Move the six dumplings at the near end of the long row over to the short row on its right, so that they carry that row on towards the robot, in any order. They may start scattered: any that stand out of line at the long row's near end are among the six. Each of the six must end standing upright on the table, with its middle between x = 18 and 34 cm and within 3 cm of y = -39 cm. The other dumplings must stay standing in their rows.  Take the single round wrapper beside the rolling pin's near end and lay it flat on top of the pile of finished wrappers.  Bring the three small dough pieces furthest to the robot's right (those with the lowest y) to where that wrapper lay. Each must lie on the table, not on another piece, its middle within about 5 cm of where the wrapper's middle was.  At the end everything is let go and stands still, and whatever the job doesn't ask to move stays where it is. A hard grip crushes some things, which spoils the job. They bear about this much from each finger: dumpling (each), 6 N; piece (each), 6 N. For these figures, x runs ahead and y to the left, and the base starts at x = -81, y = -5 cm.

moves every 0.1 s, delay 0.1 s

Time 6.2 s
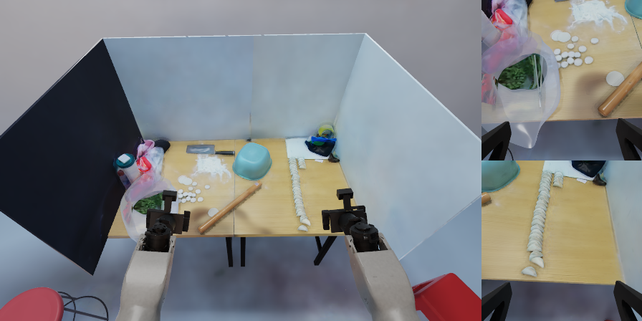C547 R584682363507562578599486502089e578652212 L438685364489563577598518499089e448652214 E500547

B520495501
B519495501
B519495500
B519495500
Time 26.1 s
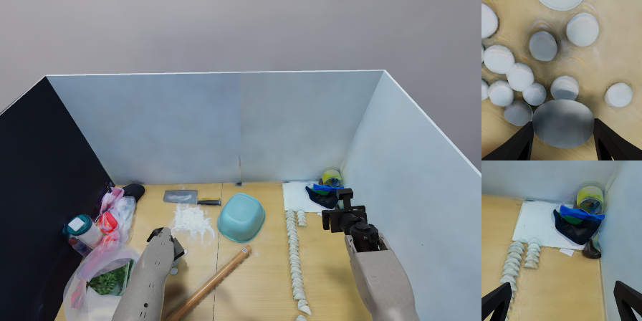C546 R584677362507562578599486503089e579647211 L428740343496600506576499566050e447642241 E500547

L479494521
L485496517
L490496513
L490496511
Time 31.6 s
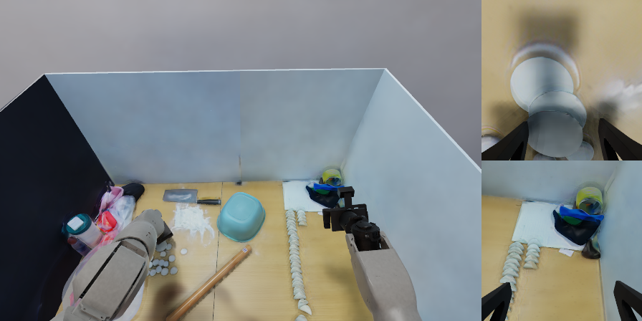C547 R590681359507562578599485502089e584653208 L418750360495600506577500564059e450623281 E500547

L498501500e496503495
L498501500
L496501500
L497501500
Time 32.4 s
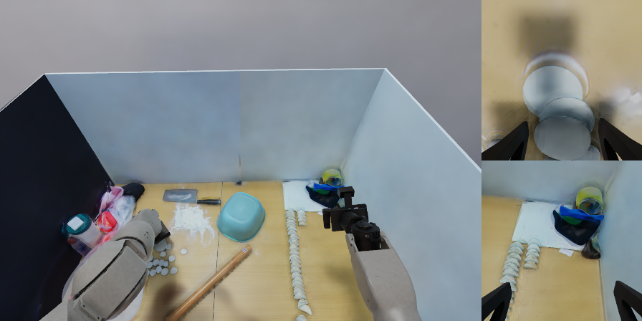C547 R590681359507562578599485502089e584653208 L416750359494600507576500565059e448623280 E500547

L503502501
hold
L501502499
hold
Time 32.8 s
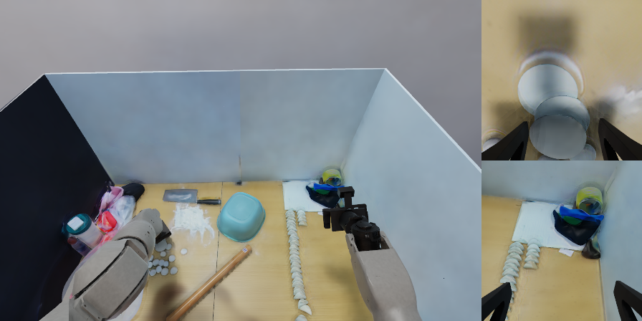C547 R590681359507562578599485502089e584653208 L418749361495600507577499564059e449623280 E500547

L498502498
Le496500498
L502501502
hold
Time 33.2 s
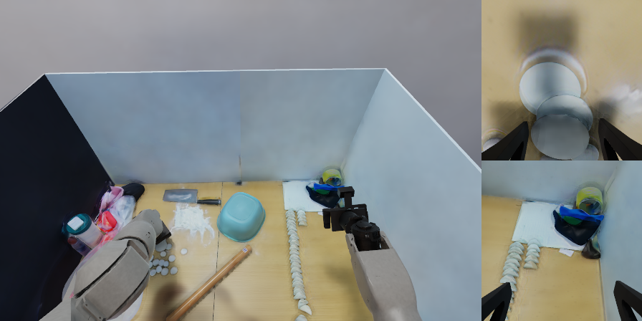C547 R590681359507562578599485502089e584653208 L417750360495600507577500564059e449623280 E500547

hold
hold
hold
hold
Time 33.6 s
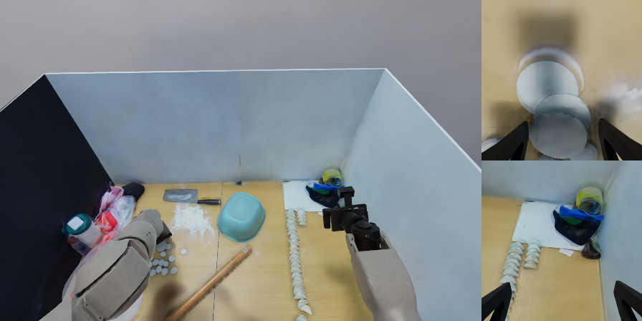C547 R590681359507562578599485502089e584653208 L418750360495600507577500564059e450623281 E500547

L500500500501500500505e511497508
L500499500501500500505e516495510
L501498501e515495510
L510499505
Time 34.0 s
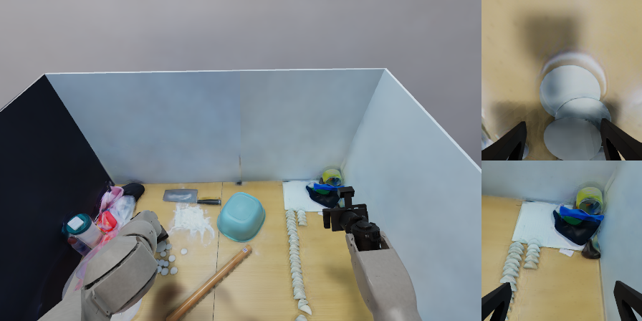C547 R590681359507562578599485502089e584653208 L414750358493600506576502565062e453622283 E500547

L505500502502500500500
L502501499502500502500
L503502498503501503500
L505501498504501502500
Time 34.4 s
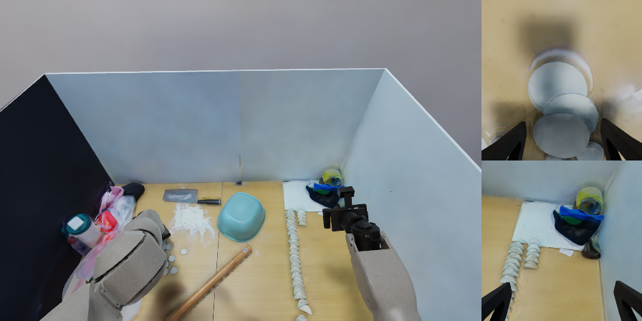C547 R590681359507562578599485502089e584653208 L416749359492599509576500565063e458619285 E500547

L506501498504500503500
L506500499504500503500
L505501499504501503500
L504501498504501503500
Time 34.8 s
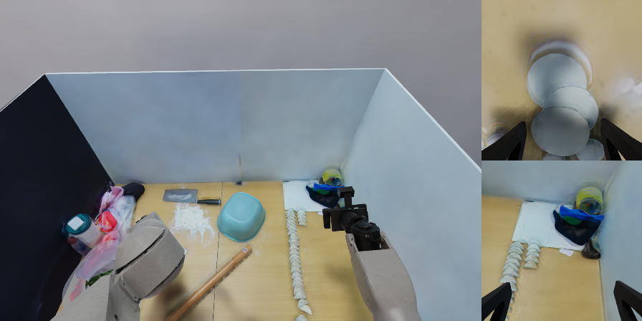C547 R590681359507562578599485502089e584653208 L417749358488598514576500565063e467618288 E500547

L503501499503501502500
L502500499
L501501501
L500502501
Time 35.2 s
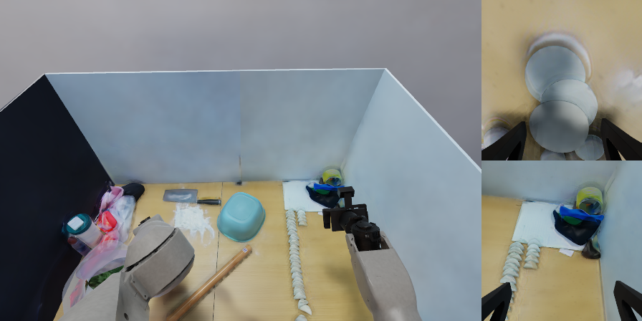C547 R590681359507562578599485502089e584653208 L418750357486598516576500565063e470617288 E500547

L499503501
L499503501
L498504500
L495504497
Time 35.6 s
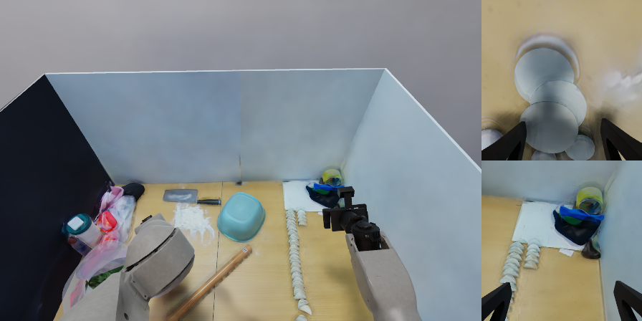C547 R590681359507562578599485502089e584653208 L420749359486598517577500564063e470617288 E500547

L495504496
L496503497
L498502498
L498502498
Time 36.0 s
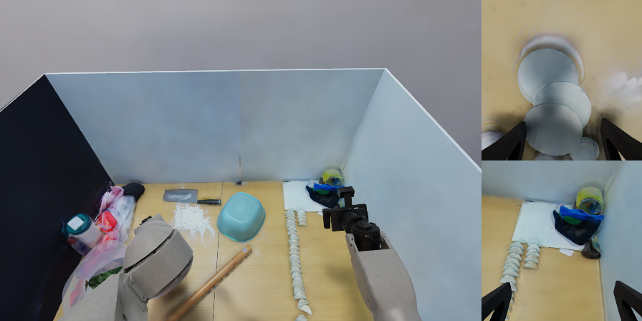C547 R590681359507562578599485502089e584653208 L419750358486598517577500564063e469618287 E500547

L498502499
L499502499
L499502499
L499502499
hold
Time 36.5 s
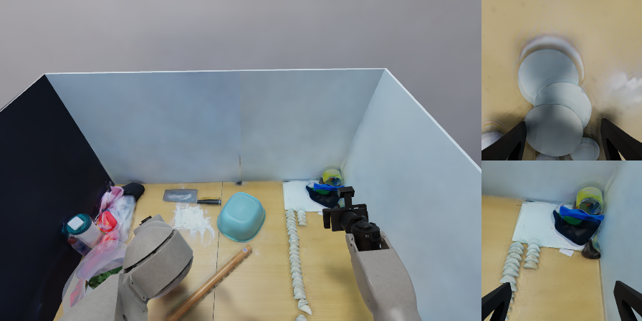C547 R590681359507562578599485502089e584653208 L419750358486598517577500564063e470618287 E500547

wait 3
L500499500
L500497500
L500496500
L505495504
L506496505501501500508
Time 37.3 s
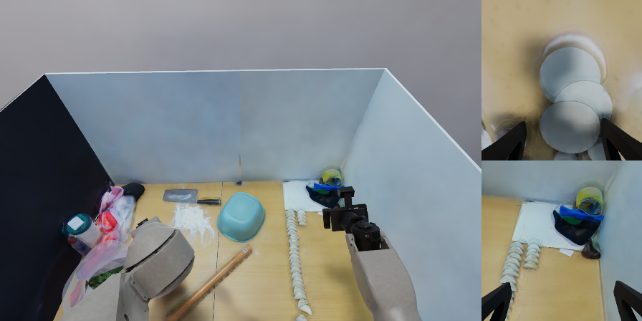C547 R590681359507562578599485502089e584653208 L416750355485598516576501565063e470618288 E500547

L504497504501501500508
L501499501500500500505
L499500498
L499501499
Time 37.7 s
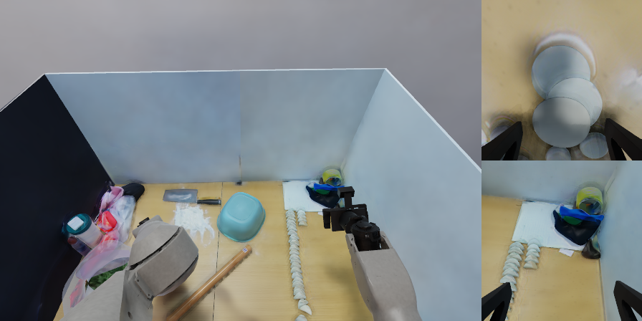C547 R590681359507562578599485502089e584653208 L417749356486598517576500565069e472617288 E500547

L500503500
L502504501
L502505502
L500506499
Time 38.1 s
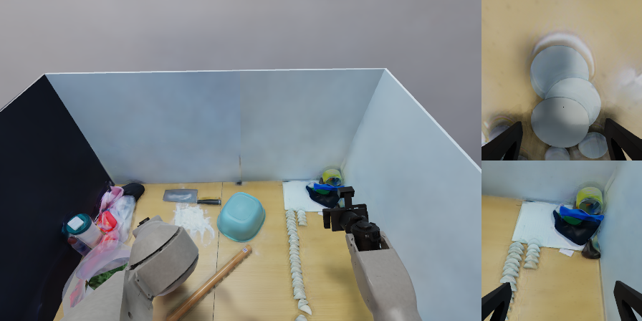C547 R590681359507562578599485502089e584653208 L418749356486597517576499565069e472617288 E500547

L498506498
L497505498
L499504500
L499503501
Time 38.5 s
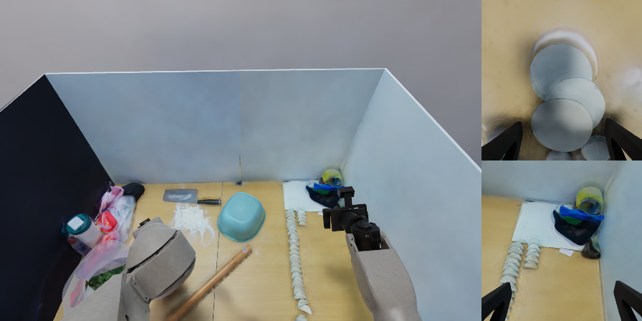C547 R590681359507562578599485502089e584653208 L417751356486597517576500564069e470618287 E500547

L500503501
L500503501
L499502500
hold
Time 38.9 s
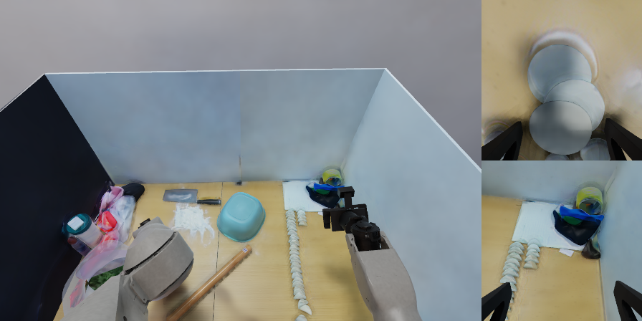C547 R590681359507562578599485502089e584653208 L418751356486597517576500564069e470619287 E500547

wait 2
L499500500500500500493
L498500499500500500493
L499500500500500500481
L501501500500501500486
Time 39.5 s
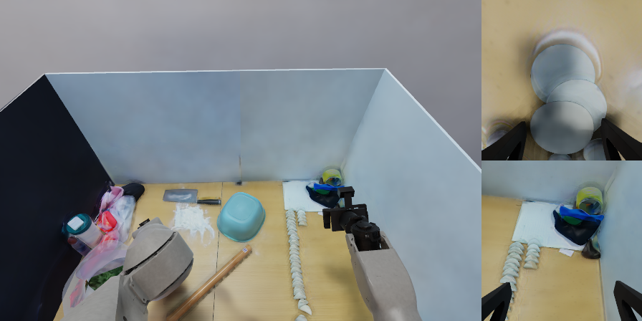C547 R590681359507562578599485502089e584653208 L417751355486597517576500565059e470619287 E500547

L502501500500501500492
hold
hold
hold
